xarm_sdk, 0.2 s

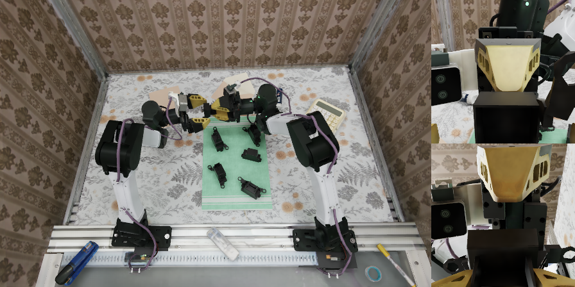R 401 58 179, -15 99 5, -3 5 -100, 31. L 398 92 178, 17 -98 7, -98 -17 1, 77. Camera -146 -2 943, 47 6 -88, 3 -100 -5
right.set_servo_cartesian([400.6, 58.1, 179.3, -86.9, 1.5, 8.9])
right.set_gripper_position(278)
left.set_servo_cartesian([397.8, 92.3, 177.9, 8.8, -85.9, 91.1])
left.set_gripper_position(694)

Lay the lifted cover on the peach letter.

right.set_servo_cartesian([400.6, 58.1, 179.2, -86.9, 1.5, 8.9])
right.set_gripper_position(0)
left.set_servo_cartesian([397.8, 92.3, 178.0, 7.0, -85.9, 93.0])
left.set_gripper_position(664)
